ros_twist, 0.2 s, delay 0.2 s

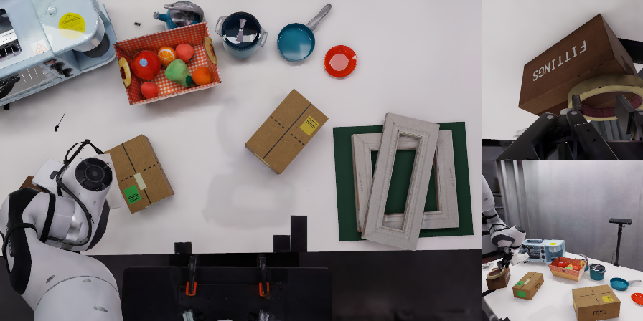R 383 426 142, -21 54 -82, -95 -30 5, 40. Camera 441 -23 1165, 6 -2 -100, 0 -100 2

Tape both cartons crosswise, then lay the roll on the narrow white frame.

twist: {linear: {x: 0.006, y: 0.067, z: 0.010}, angular: {x: 0.22, y: -0.03, z: -0.09}}
gripper: {position: 0.040}
